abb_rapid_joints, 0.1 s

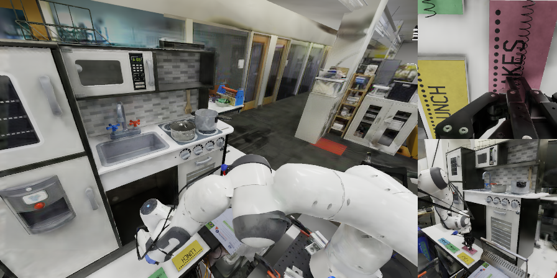R joints 51 77 -19 -78 17 144 117, 542 330 26, 1 -21 -98, 100 4 0, 9. Camera 79 524 907, 66 -58 -48, -63 -77 6
MoveAbsJ [50.7,77.3,-18.7,-77.5,16.8,144.0,117.0], vmax, fine, tool0;
g_MoveTo 9.3;

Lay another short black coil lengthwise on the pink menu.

MoveAbsJ [51.2,73.7,-18.9,-81.4,16.7,143.7,116.2], vmax, fine, tool0;
g_MoveTo 23.7;
